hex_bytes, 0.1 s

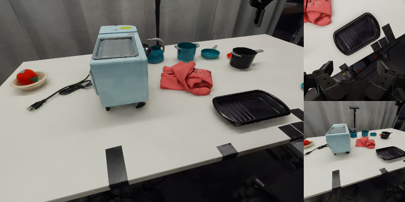R 299 93 398, 8 100 -1, 95 -8 -29, 85. Camera 405, -2 63 78, 100 3 0

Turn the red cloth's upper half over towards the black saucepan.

8A675E85F7DA8197DB002
